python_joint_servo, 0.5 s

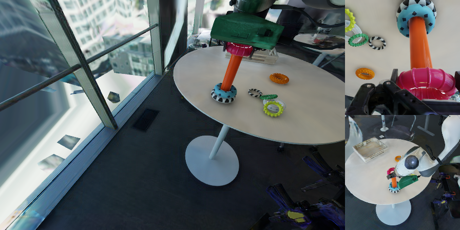R joints -10 15 23 -116 -50 129 107, 632 26 206, 26 -46 -85, 89 46 3, 82. Camera 356 454 378, 59 -37 -72, -52 -85 1
arm.servo_j([-0.182, 0.257, 0.404, -2.017, -0.867, 2.248, 1.868])
arm.gripper.move(0.082)

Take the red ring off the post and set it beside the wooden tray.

arm.servo_j([-0.298, 0.211, 0.351, -1.913, -0.737, 2.192, 1.608])
arm.gripper.move(0.043)
